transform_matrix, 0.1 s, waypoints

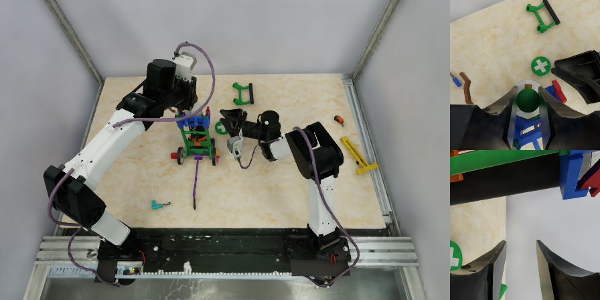R 435 -1 140, 26 96 0, 20 -6 98, 36. L 418 89 278, 77 -37 -51, -43 -90 1, 25. Camera -158 -46 946, 49 4 -87, 1 -100 -4
right matrix: -0.944 0.198 0.263 0.435 0.256 -0.059 0.965 -0.001 0.206 0.978 0.005 0.140; gripper: 0.036
left matrix: 0.468 -0.431 0.772 0.418 -0.213 -0.902 -0.374 0.089 0.858 0.011 -0.514 0.278; gripper: 0.025

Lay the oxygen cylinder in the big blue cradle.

right matrix: -0.945 0.199 0.260 0.434 0.253 -0.059 0.966 -0.001 0.207 0.978 0.005 0.140; gripper: 0.037
left matrix: 0.460 -0.452 0.764 0.410 -0.223 -0.892 -0.394 0.086 0.859 0.011 -0.511 0.277; gripper: 0.013
